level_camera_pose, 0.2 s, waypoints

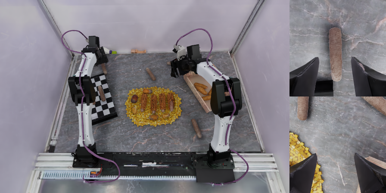R 155 859 653, -48 70 52, 81 14 57, 64. L -323 898 772, -13 80 58, 94 -8 33, 51. Camera 959, -3 87 49, 100 4 0
R539715413452570552581514557064 L419725443487580558594492533051

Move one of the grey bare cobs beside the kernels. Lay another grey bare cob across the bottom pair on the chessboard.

R539713425437559551568510572065 L419725443487580559594491532052
